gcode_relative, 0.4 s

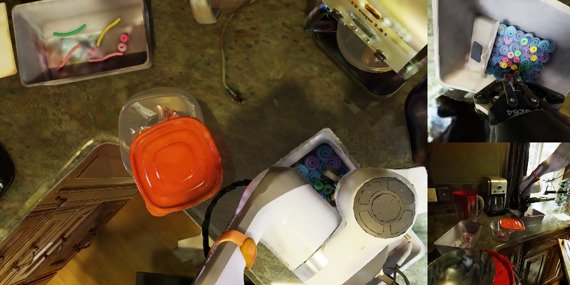R 437 -316 45, 1 0 -100, 52 85 0, 16. Camera 468 -213 999, 5 16 -99, 6 -99 -16

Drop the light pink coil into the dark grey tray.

G91 G1 X11.4 Y32.6 Z47.4 A0.2 B0.1 C0.0 S0.0
